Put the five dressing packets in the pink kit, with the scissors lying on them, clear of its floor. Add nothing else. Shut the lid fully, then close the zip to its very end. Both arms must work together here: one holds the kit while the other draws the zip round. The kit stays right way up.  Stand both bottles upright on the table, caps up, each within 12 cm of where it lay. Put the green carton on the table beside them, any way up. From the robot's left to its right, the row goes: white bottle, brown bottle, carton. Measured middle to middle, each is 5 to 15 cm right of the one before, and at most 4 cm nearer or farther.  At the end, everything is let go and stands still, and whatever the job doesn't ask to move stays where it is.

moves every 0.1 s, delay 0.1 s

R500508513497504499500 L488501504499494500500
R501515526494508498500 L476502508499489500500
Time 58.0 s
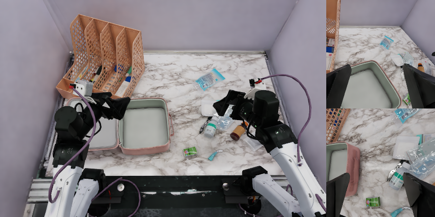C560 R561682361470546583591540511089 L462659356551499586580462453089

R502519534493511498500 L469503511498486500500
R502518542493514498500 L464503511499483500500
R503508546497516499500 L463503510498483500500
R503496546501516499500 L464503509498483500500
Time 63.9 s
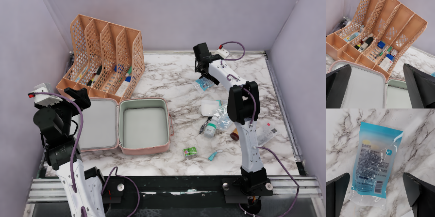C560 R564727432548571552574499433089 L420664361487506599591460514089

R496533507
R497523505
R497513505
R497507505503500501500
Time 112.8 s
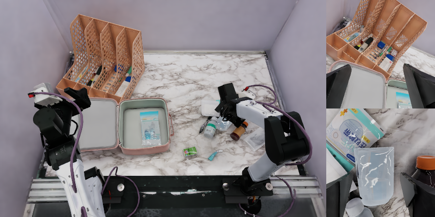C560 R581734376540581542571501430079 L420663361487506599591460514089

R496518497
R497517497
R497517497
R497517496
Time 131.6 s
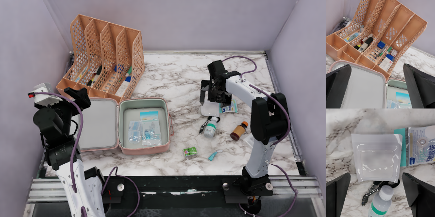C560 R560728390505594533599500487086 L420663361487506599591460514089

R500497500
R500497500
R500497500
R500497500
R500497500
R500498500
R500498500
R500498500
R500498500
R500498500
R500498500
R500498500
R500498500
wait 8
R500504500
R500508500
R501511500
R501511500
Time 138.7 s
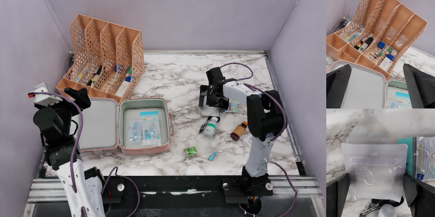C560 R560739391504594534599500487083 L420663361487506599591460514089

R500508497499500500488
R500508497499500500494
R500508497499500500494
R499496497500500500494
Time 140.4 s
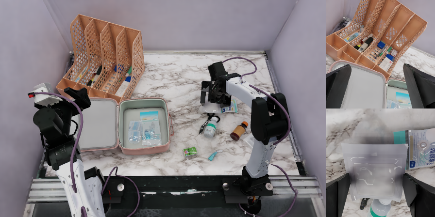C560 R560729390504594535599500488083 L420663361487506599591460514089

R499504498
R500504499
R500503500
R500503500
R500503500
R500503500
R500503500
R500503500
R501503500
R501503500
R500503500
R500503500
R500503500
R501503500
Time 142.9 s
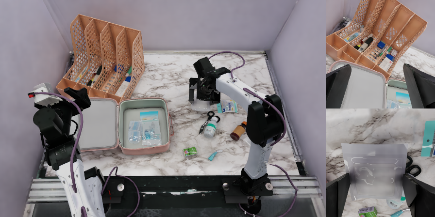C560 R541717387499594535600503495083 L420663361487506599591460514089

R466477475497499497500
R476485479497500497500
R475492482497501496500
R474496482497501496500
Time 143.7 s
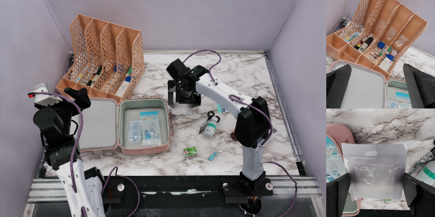C560 R519711377498594533600502501083 L420663361487506599591460514089

R470497485500499497500
R469497484500499497500
R473497486
R470497485500499497500
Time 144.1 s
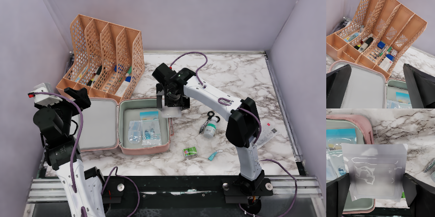C560 R506711372496594533600503505083 L420663361487506599591460514089

R470497484500499497500
R467497484500499497500
R478498486500499496500
R479498485500499496500
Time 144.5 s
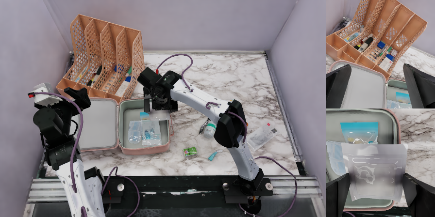C560 R495710369494594534600504508083 L420663361487506599591460514089

R479498485500499495500
R481496488500500496500
R491504491501500497500
R504513491500501496500
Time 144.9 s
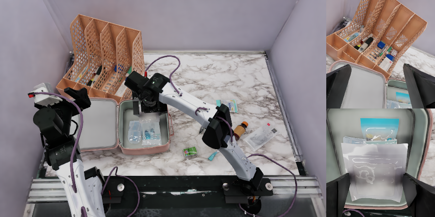C560 R483710365492594534599504511083 L420663361487506599591460514089

R511526496500502496500
R506526501
R501521505504502502500
R497504508506501505500
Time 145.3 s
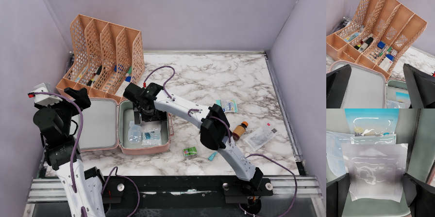C560 R487726361501596528599495511083 L420663361487506599591460514089

R495497510506501506500
R497497509506501505500
R500498507505501504500
R501498506505501503500
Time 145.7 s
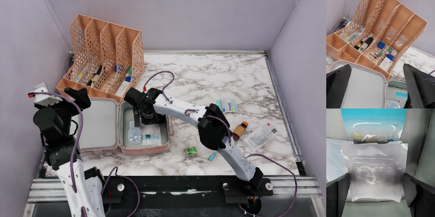C560 R486732362499596530599498510083 L420663361487506599591460514089

R501495506504501503500
R501492507505501503500
R501492506504501502500
R503494505504501501500
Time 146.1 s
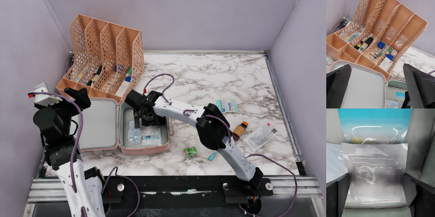C560 R485735363498595531599499510083 L420663361487506599591460514089

R504495504503501501500
R505497503503501501500
R505496503
R505495503
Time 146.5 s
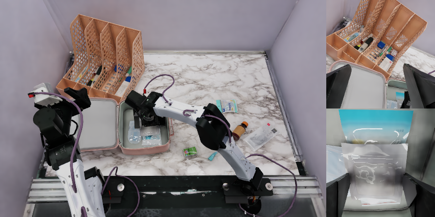C560 R485735363497595532599500510083 L420663361487506599591460514089

R505495503502501500514
R505495503502501500507
R506494503502501500506
R506494502
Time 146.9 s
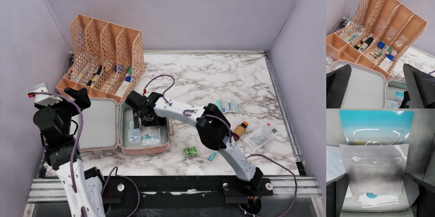C560 R485736363497595532599500510088 L420663361487506599591460514089

R505493502
R502492503
R500492503
R500493503
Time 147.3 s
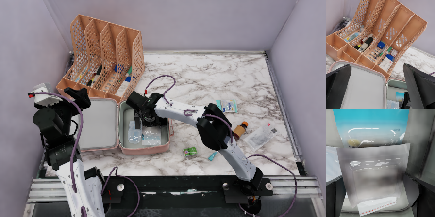C560 R486736363498594533600499510088 L420663361487506599591460514089

R500494502
R500496501
R500498500
hold
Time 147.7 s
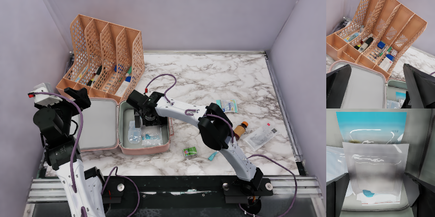C560 R486734364497594533600500509088 L420663361487506599591460514089

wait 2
R500478500
R500457500
R502435501501501501500
R505424501502502502500
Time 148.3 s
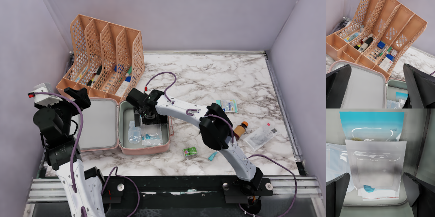C560 R485725365495594535600502509088 L420663361487506599591460514089

R524438501501508501500
R541454502500515499500
R553479505498520497500
R556496509497523496500
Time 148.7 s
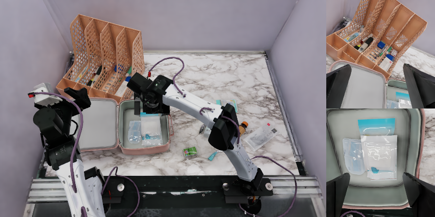C560 R492705367494592539600507499088 L420663361487506599591460514089

R540508506497518496500
R535514506497518496500
R534514506497519496500
R532512505497517497500
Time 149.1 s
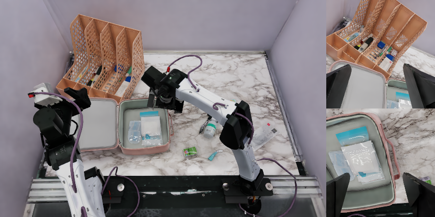C560 R504706370504593537598503480088 L420663361487506599591460514089

R537508510498519497500
R541507510499520497500
R533508506498516497500
R535509505498517496500
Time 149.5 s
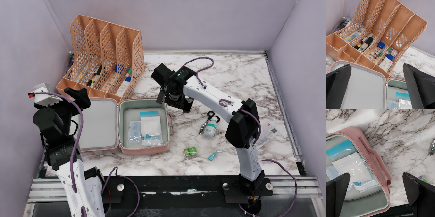C560 R516707374512593535592502462088 L420663361487506599591460514089

R535509507498518496500
R542511507498520496500
R548511509498522496500
R536508505499517496500
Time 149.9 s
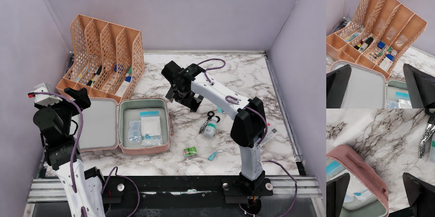C560 R527708377519593532584502445088 L420663361487506599591460514089

R534507506499517496500
R535508505499517496500
R531510502497514496500
R539511504497517495500
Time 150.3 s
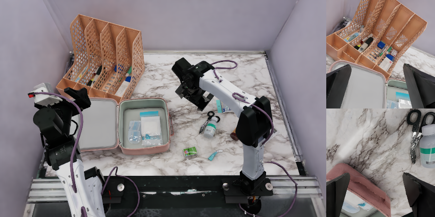C560 R536709381525592529573502432088 L420663361487506599591460514089

R541510505498518495500
R532510501497514495500
R536511502497516495500
R538512504498517495500
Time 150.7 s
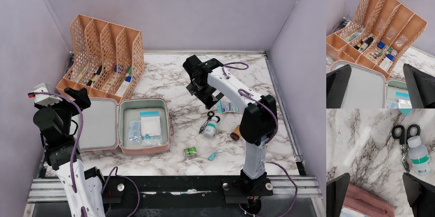C560 R547710384531592526561501421088 L420663361487506599591460514089

R530512501497514496500
R535516501497515495500
R536517503498516495500
R532517501498514495500
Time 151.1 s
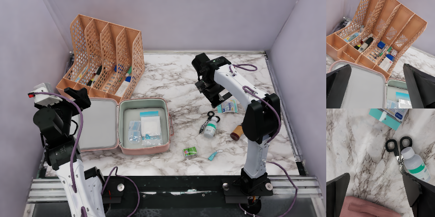C560 R556712386537591520548500412088 L420663361487506599591460514089

R536520504499516496500
R536522507499517496500
R533523507499516496500
R535525509500517496500
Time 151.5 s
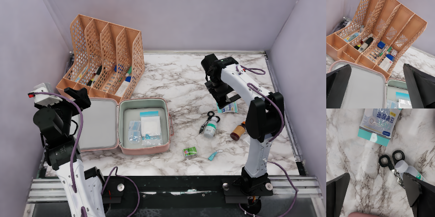C560 R568714388541590514532500405088 L420663361487506599591460514089

R533529508499516495500
R530533506497515495500
R521530504496511496500
R518530502495509496500
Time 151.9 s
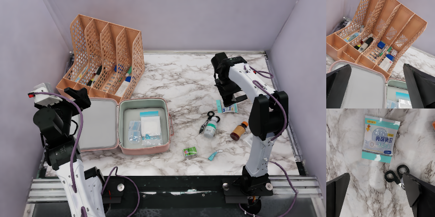C560 R577717391545589511517504402088 L420663361487506599591460514089

R515528501495508497500
R516527500495507496500
R516528499495507496500
R514527499494506497500
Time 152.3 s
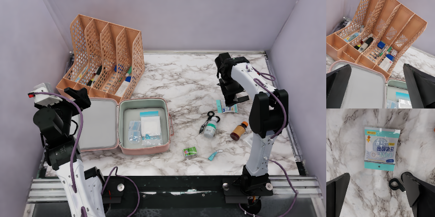C560 R581719393546588509510505401088 L420663361487506599591460514089

R511527498494505497500
R511526498494504497500
R510525498494504497500
R510524498494504497500
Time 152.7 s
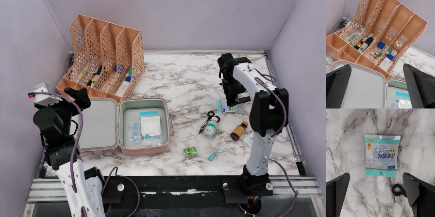C560 R584720394547588508505506400088 L420663361487506599591460514089

R508524497494503497500
R505523496494502497500
R503521496494501498500
R503521496494501498500
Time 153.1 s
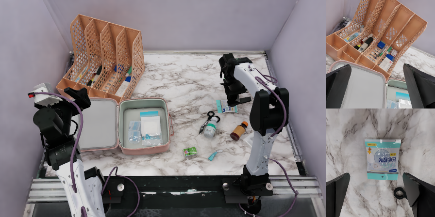C560 R585721394547588507503506400088 L420663361487506599591460514089

R502521495493500498500
R502521495493500498500
R502519495494500498500
R502512496496500498500
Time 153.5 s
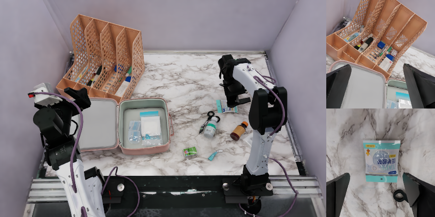C560 R585726393548587503503502400088 L420663361487506599591460514089

R502503497
hold
hold
hold
